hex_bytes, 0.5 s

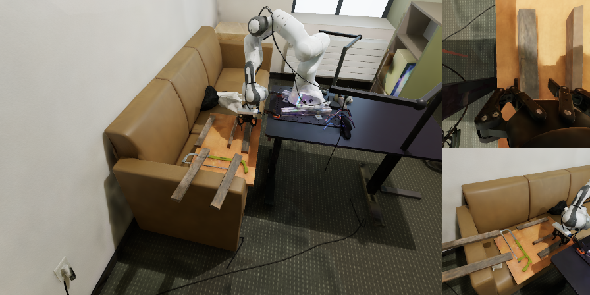R 184 1100 1364, -1 94 -33, -97 7 22, 68. Camera 1197, 0 68 73, 100 0 0

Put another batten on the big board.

7FF7F67FC8017EF7F03CF
